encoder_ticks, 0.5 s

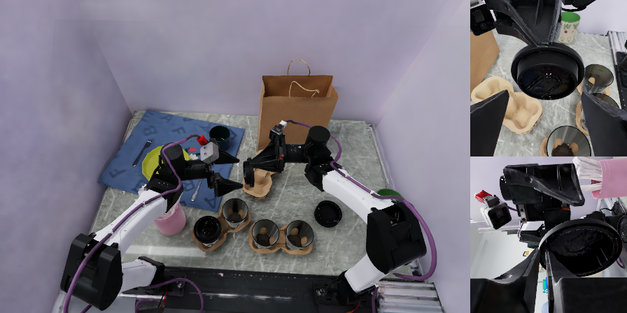R joints 23 96 64 29 -68 94, 294 5 300, -1 100 -2, -9 -2 -100, 9. L joints -19 74 46 24 60 1, 277 53 266, 18 -98 -2, -98 -19 4, 86. Camera -120 39 935, 56 3 -83, 5 -100 0
2305,3144,2778,2384,1280,3113,9,1832,2885,2570,2323,2735,2056,86

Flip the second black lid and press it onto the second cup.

2304,3142,2778,2377,1284,3109,7,1831,2879,2581,2313,2732,2060,87
